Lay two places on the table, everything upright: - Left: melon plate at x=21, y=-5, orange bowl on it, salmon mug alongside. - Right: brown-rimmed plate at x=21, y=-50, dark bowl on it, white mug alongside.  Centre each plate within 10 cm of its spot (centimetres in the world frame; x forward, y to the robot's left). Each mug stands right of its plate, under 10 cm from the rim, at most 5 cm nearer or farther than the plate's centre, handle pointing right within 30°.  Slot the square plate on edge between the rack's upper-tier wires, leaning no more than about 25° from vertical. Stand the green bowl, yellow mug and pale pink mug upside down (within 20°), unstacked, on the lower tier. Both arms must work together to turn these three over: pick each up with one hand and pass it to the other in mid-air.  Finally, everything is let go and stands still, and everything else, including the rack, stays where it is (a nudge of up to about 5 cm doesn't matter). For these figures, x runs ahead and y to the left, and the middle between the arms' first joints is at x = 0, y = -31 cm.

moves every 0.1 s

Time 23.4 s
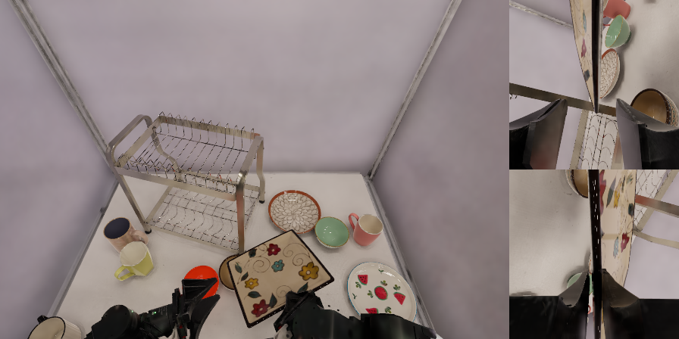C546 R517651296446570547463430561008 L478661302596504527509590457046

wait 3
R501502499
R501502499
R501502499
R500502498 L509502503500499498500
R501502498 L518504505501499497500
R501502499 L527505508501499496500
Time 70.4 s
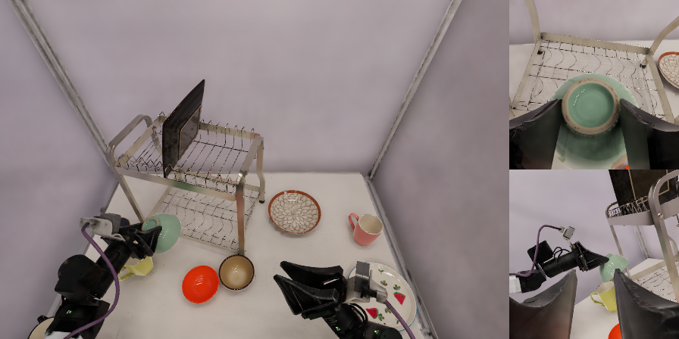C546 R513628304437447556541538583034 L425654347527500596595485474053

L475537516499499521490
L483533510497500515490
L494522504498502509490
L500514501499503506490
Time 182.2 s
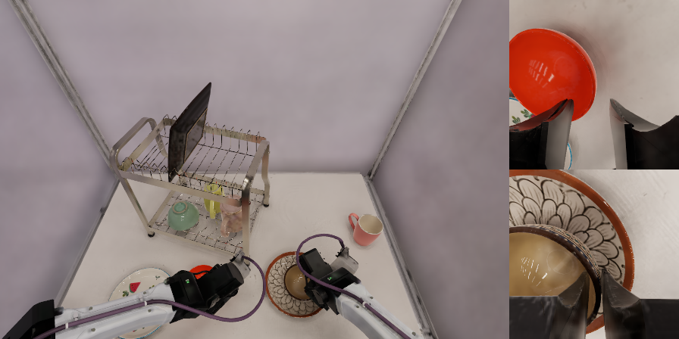C546 R547706317524589538570511430009 L469699314511587547568528432033

R489510506502498506492 L502496498
R490510506502498506492 L502496498
R490510506502498506492 L501496498
R490510506502498506492 L500498498
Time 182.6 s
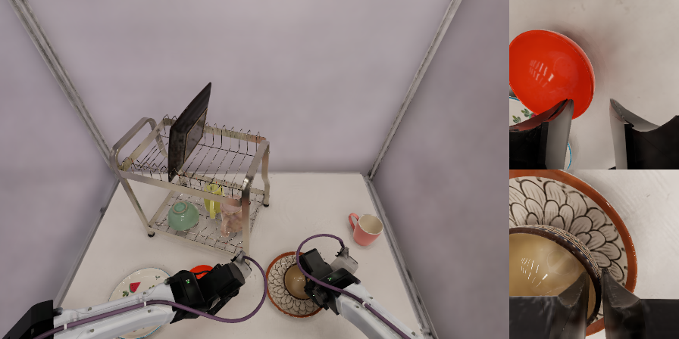C546 R547706318523589540570513430009 L470698314512587547568528432033

R490509504501498506492
R491508502500498505492
R492508502500498504492
R492508502500498504492
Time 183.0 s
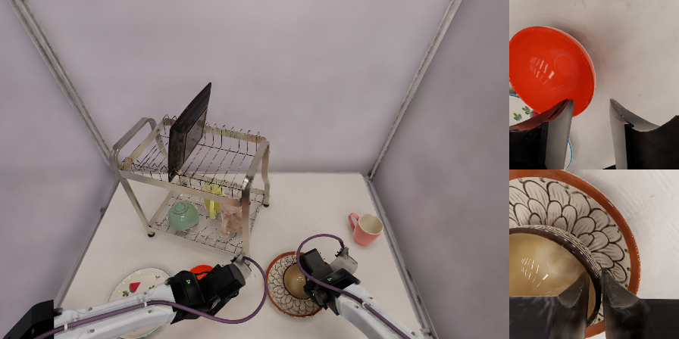C546 R547707318523589540570514430009 L469698314510587547568528432033

R492508502500498504492
R493507501500498504492
R494507500499499503492
R495507499499499503492
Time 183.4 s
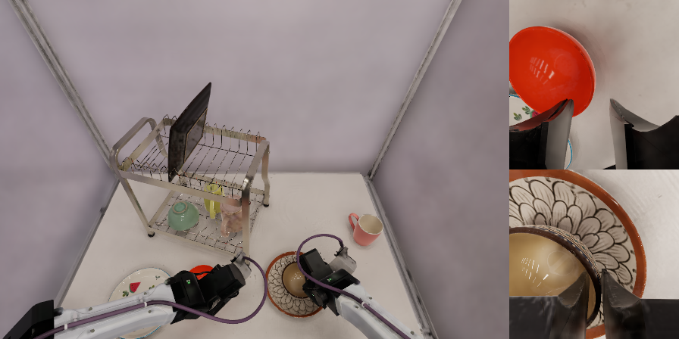C546 R545707319521588542570516431009 L469698314510587547568528432033

R496506498498499502492
R497506497498499502492
R498506497
R498505497
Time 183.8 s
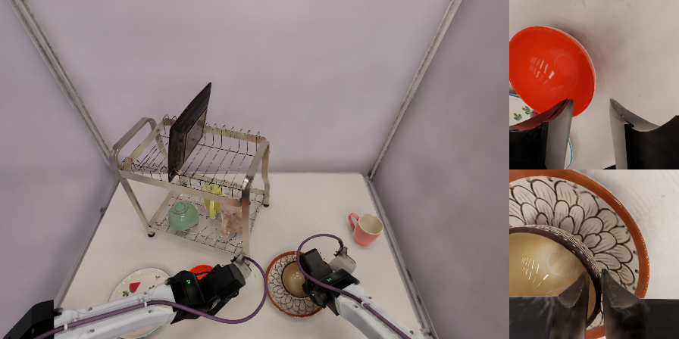C546 R545707319520589542570517431009 L469698314510587547568528432033

R498505496
R498505496
R498505496
R498505496
R498505496
R498505496
R498505496
R499504497499499500525 L500510503
R499503499499499500525 L500520505499500500500
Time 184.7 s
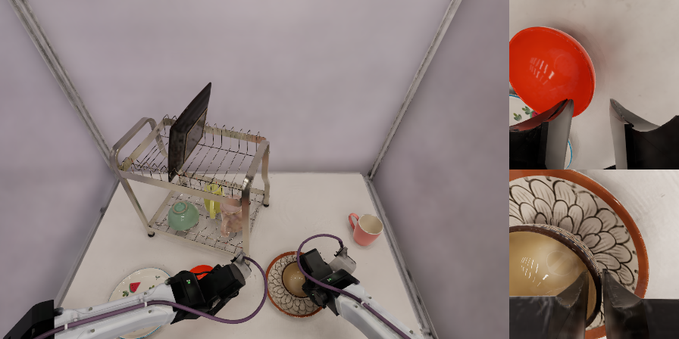C546 R546708318521589540570515430021 L470698314511587548568528433033

R499502499499499500523 L498527507
R497494506 L495534505
R497486505503499502500 L490534505
R497479504503499502500 L490531506
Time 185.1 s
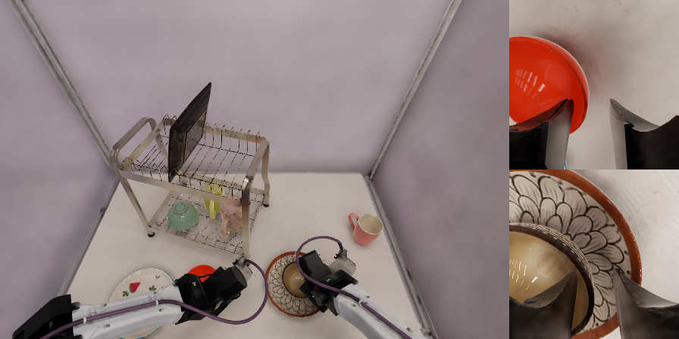C546 R546710317522590538570513430033 L470705315510587547568529433033

R498470503503499502500 L493522505
R499462503504499502500 L495515503
R498464506505500502500 L496510501
R497464509506500503500 L495509500
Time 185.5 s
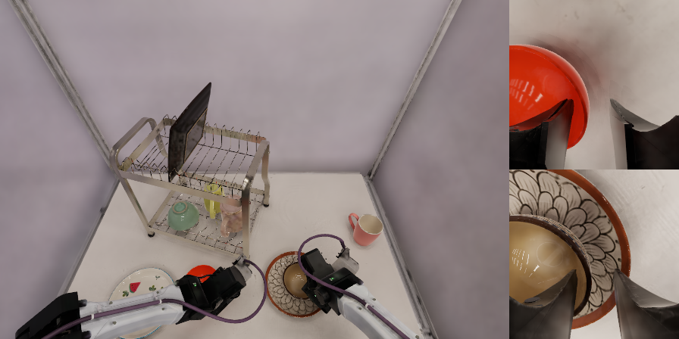C546 R547705315522590537571511430033 L470708317511587548568529433033

R498468509506500503500 L493508498
R497468509506500503500 L495505498
R497468510507500503500 L498502498
R496471511507500503500
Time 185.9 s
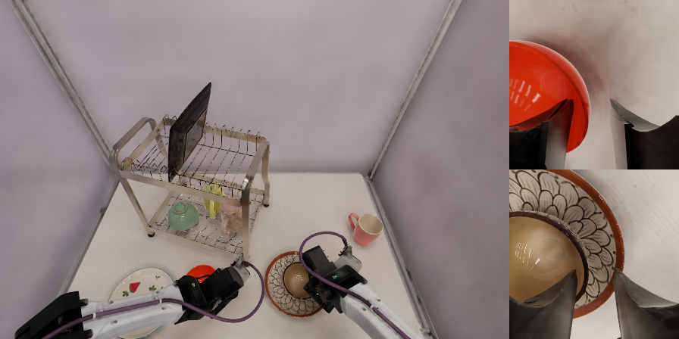C546 R548701314523591535571509430033 L468710316511588547568528432033

R496472511507500503500
R496473511507500503500
R496471512508500504500
R496471512508500504500
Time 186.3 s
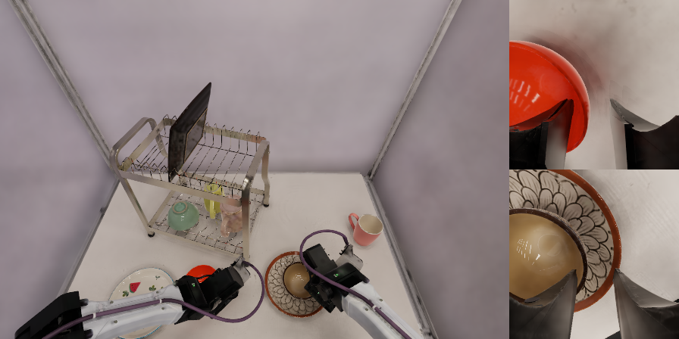C546 R548699314523591534571509430033 L468710316511588546568528432033

R496473512509500504500 L500499500500500500487
R495476512508500504500 L499499500500500500487
R495479512508500504500 L500499500500500500491
R494480513508500504500
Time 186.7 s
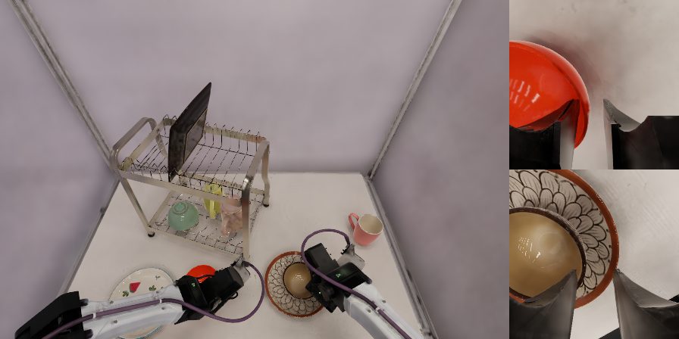C546 R548697313523591534571509430033 L468710316511588546568528432021

R494480514508500504500
R494480514508500504500
R495482513508500504500 L500499500500500500490
R497488508505500502500 L499500500500500500490
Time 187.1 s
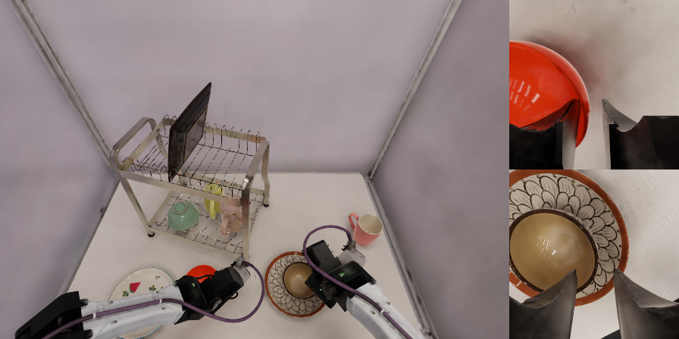C546 R547693316521590539571514430033 L468710316511588546568528432019

R498496504 L500499500500500500492
R498499503
R499501502
R499501502
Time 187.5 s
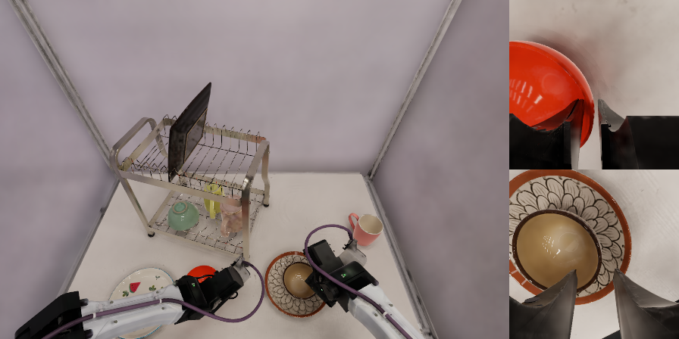C546 R547692317520589541570516431033 L468710316511588547568528432012

R499501501 L500500500499500500488
R499501501 L500500500500500500488
L500500499499500500493
L500501498499500500494
L500501499499500500494
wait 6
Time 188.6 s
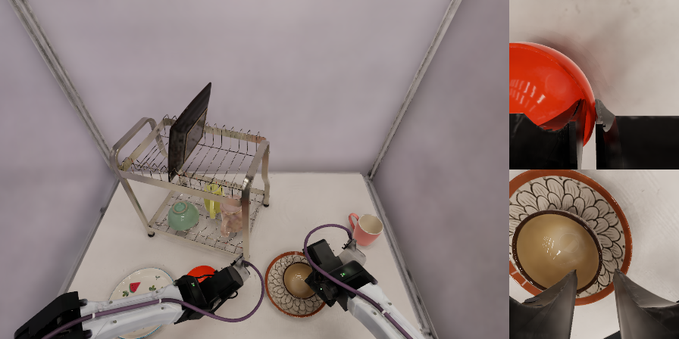C546 R547692317520589540570516431033 L468710317511587547567529432007

L487493492496499506494
L473485485493499512494
L466471485495497513494
L463458489499495511494
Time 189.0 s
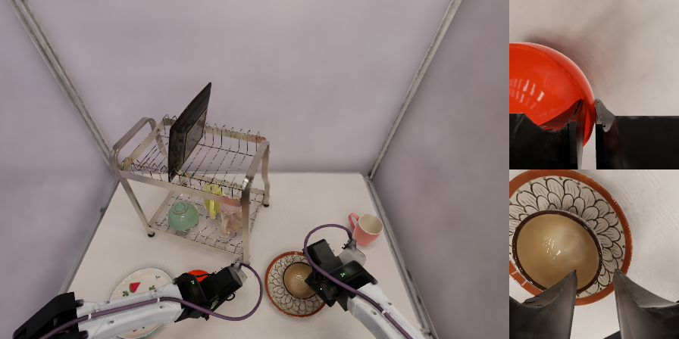C546 R547692317520589540570516431033 L462708312503592540565529429007

L463449496504492503494
L463446500508491497494
L449459498507490496494
L438472495505491497494
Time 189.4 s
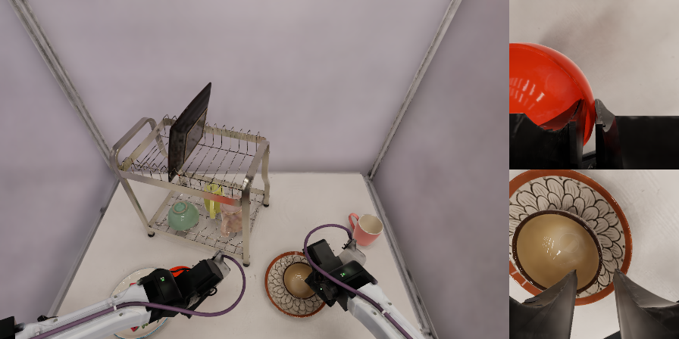C546 R547692317520589540570516431033 L452693311505590543572527436007

L429487495504490497494
L426496496503491497494
L440499507508491496494
L454499518513491495494
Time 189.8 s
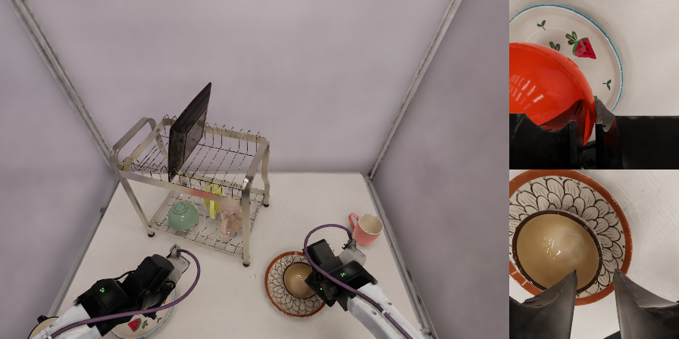C546 R547692317520589540570516431033 L430691309504588547583523450007

L471514513509496499494
L483528507505499502494
L494529505503502503494
L499523506504502502494
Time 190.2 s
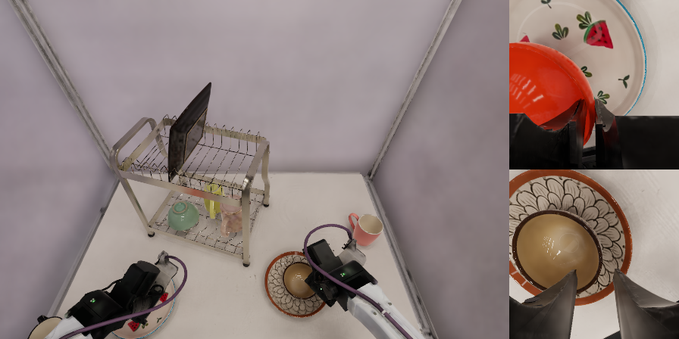C546 R547692317520589540570516431033 L423700307501589546585524452007

L502513512506502501494
L504510515508501500494
L503511514507501500494
L502513513507501500494
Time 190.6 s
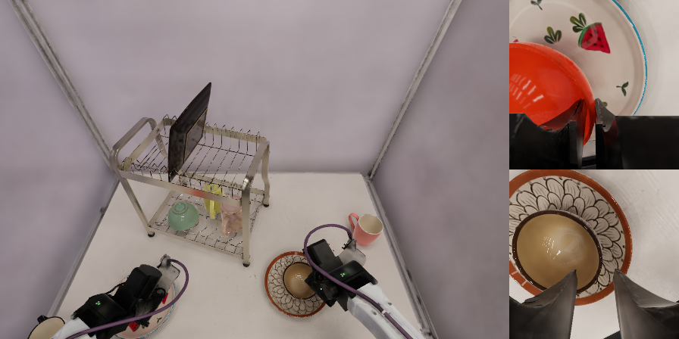C546 R547692317520589540570516431033 L424704308502588547585524452007

L499515508504501502494
L496516504502501503494
L496511504502500503494
L496510503502500503494
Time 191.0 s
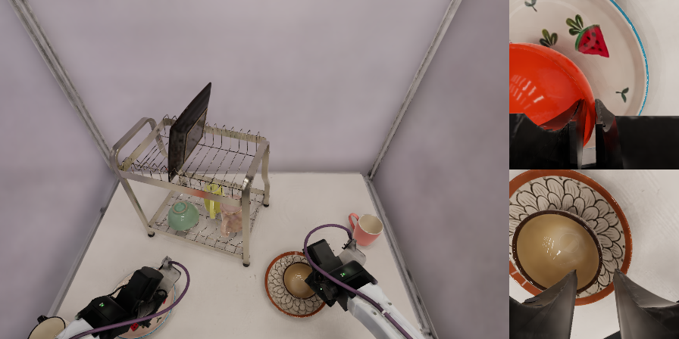C546 R547692317520589540570516431033 L423707308501588548584525452007

L496509502501500503494
L497508501
L497508501
L497508501
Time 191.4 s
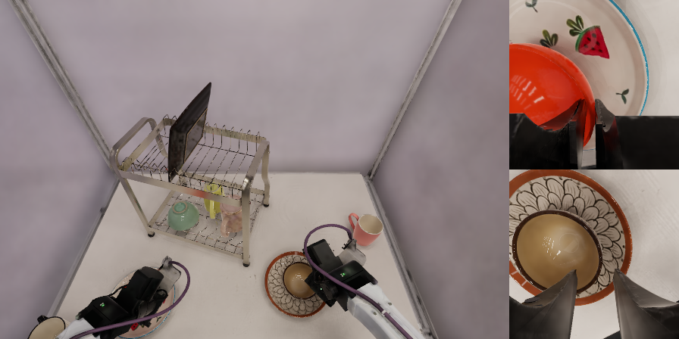C546 R547692317520589540570516431033 L423707309501587548584526452007

L497507500
L498506499
L498506498
L498506497
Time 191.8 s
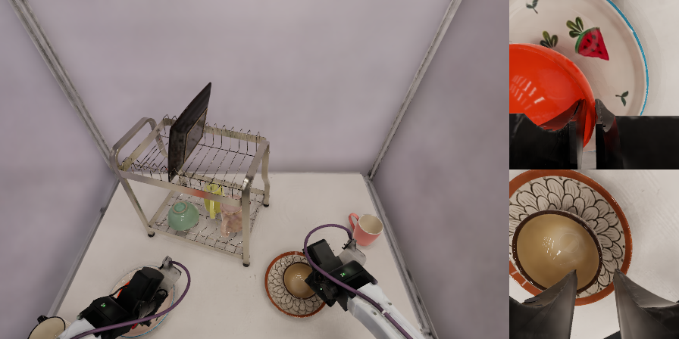C546 R547692317520589540570516431033 L423707310500587550583528452007

L499505497
L499505497
L499505496
L499504497
L499504497
L499505496
L499504496
L499504496
L499503498499500500527
L500502499499500500527
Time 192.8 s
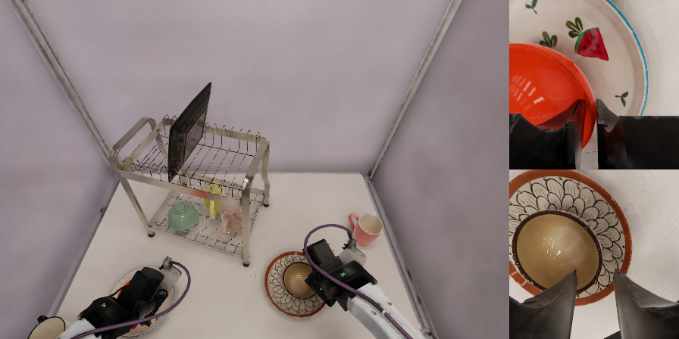C546 R547692317520589541570516431033 L423708309500587549583527452020

L494505490495499503524
L489501486494498505500
L490490485494498505500
L492481486495497505500
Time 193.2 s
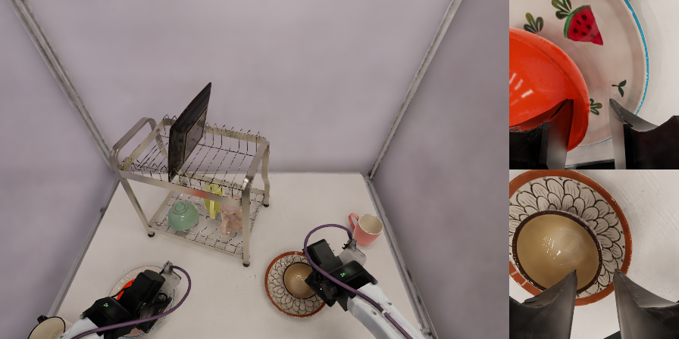C546 R547692317520589541570516431033 L421711305497591542582527450032

L499469489498498503500
L505458494
L510453497502499498500
L510452498501499496500
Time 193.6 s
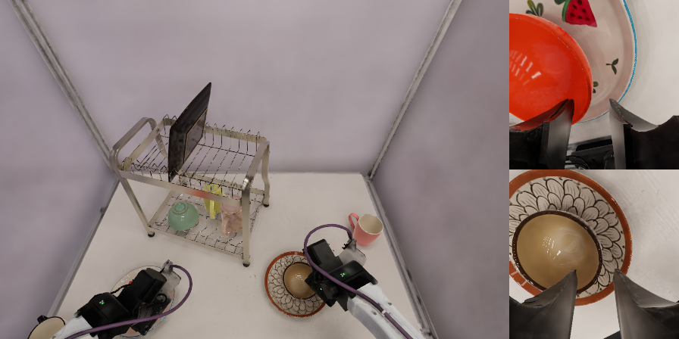C546 R547692317520589541570516431033 L423703303497592540582525449032

L497460492497494495500
L486468486493491493500
L472472484492483491500
L462471486492478490500
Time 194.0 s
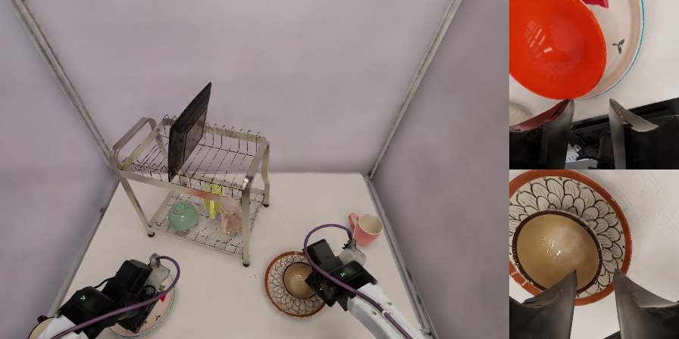C546 R547692317520589541570516431033 L418696300498594534590517460032

L458467490493476490500
L457466492494477491500
L451466497497477493505
L447467503499478494505
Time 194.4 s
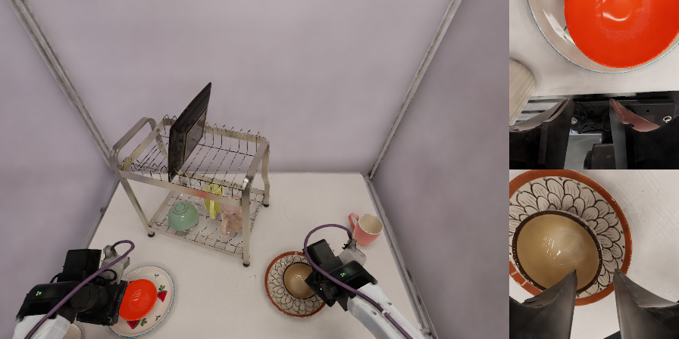C546 R547692317520589541570516431033 L401688298495596528600507494035

L438476502499477496500
L432484500499477497500
L439496492497480497500
L447502489498483497500
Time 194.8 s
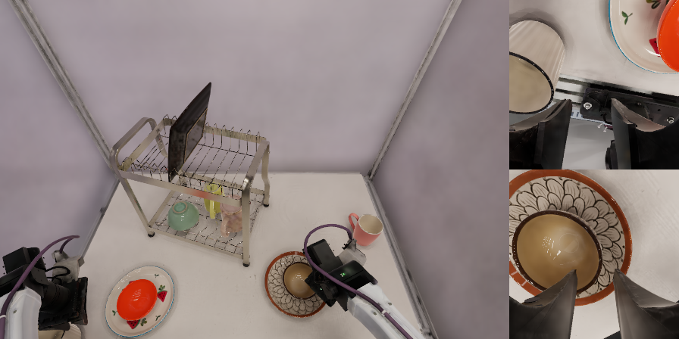C546 R547692317520589541570516431033 L384688295494598518597501524037

L463501492499489499500
L472498495500493499500
L483493501502498501500
L488489504503500502500
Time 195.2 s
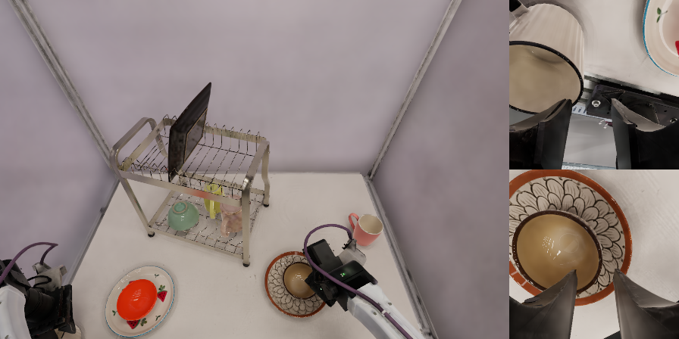C546 R547692317520589541570516431033 L376692290498599512593498537037

L491487507504502504500
L492486508504502504500
L492487507504502504500
L492487507504502504500
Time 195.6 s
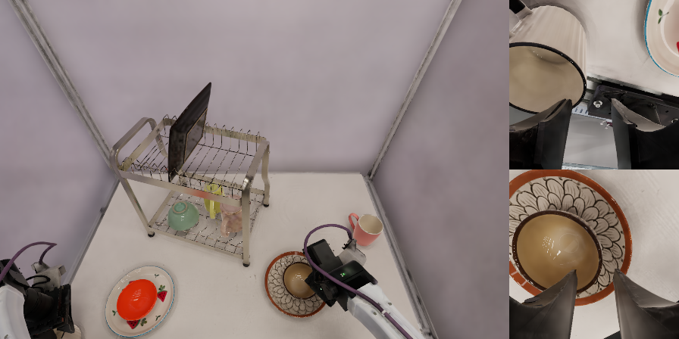C546 R547692317520589541570516431033 L375691291497599513593498536037

L494489506504501503500
L497493503
L500497501
L501498499
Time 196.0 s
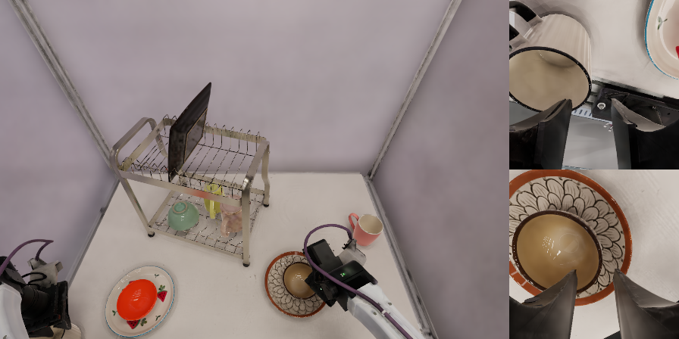C546 R547692317520589541570516431033 L373689292495599516594499535037

L501498499
L501498499
hold
hold
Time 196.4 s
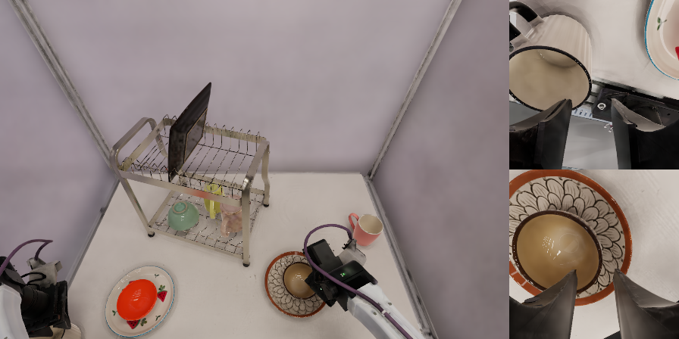C546 R547692317520589541570516431033 L373689292494599516594499535037

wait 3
L501510498498500499500
L501518497
L501520497
L501525497
L500524498
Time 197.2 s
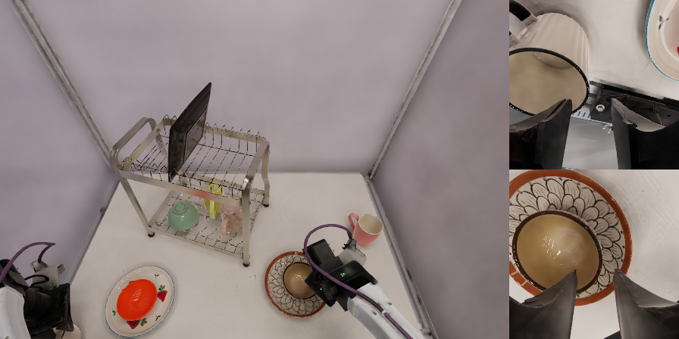C546 R547692317520589541570516431033 L374692292496599515593499536037

L498523499
L498521499
L498519500
L499519500
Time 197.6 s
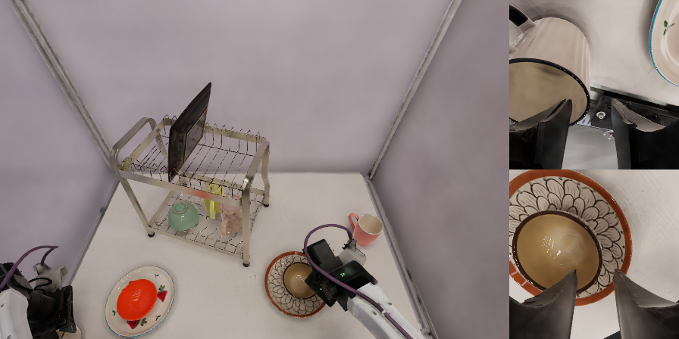C546 R547692317520589541570516431033 L374695291495599516593499536037

L499519499
L500520499
L500519499
L500516499498501500485
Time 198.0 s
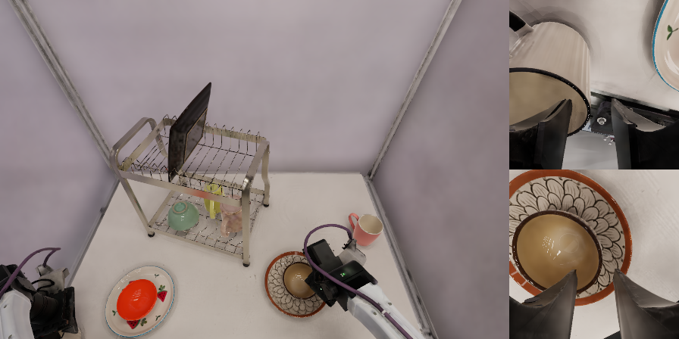C546 R547692317520589541570516431033 L374698292495599516593499536035

L500513498498501500485
L500512498498501500489
L501512498
L501512497
